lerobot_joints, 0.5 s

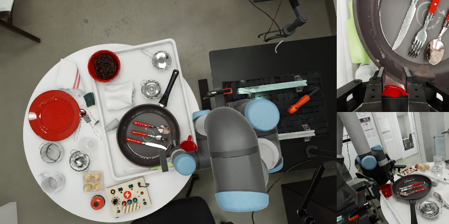R joints -179 -61 151 -185 -95 -2, 329 117 109, 10 -9 -99, 4 -99 10, 26. Camera 354 -11 1371, -2 -5 -100, -99 14 1
{"j1.pos": -179.0, "j2.pos": -61.4, "j3.pos": 150.9, "j4.pos": -185.0, "j5.pos": -95.4, "j6.pos": -1.8, "grip.pos": 31}

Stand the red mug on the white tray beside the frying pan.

{"j1.pos": -162.5, "j2.pos": -69.3, "j3.pos": 157.3, "j4.pos": -180.3, "j5.pos": -100.6, "j6.pos": -12.7, "grip.pos": 31}
